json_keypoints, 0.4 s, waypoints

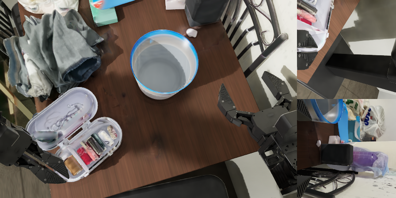R 376 -243 141, 96 11 -27, 11 -99 0, 108. L 218 239 66, -57 -55 -61, -70 72 0, 7. Camera 159 29 777, 29 -5 -95, -18 -98 0
{"right": {"points": [260.8, -256.1, 173.6, 368.4, -179.5, 141.4, 382.8, -306.5, 141.2]}, "left": {"points": [285.7, 305.2, 139.3, 208.2, 248.8, 65.9, 227.2, 229.1, 66.0]}}

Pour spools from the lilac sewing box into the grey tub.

{"left": {"points": [292.6, 300.9, 157.2, 219.3, 245.4, 79.5, 232.6, 230.5, 80.2]}}
